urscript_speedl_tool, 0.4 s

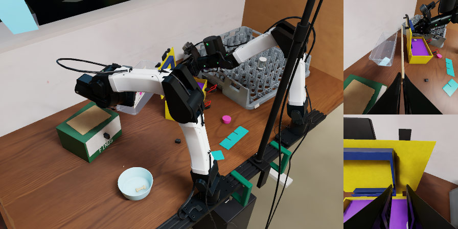R 34 707 1130, -87 37 31, 33 -2 94, 25. L -148 640 855, 31 49 81, 94 -4 -33, 3. Camera 881, 0 66 75, 100 0 0

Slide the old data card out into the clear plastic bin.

speedl(in_tool([0.009, 0.005, -0.034, -0.01, 0.02, 0.00]), a=5) # right
rq_move(188) # right
speedl(in_tool([0.112, -0.126, 0.223, -0.05, -0.16, 1.04]), a=5) # left
rq_move(255) # left
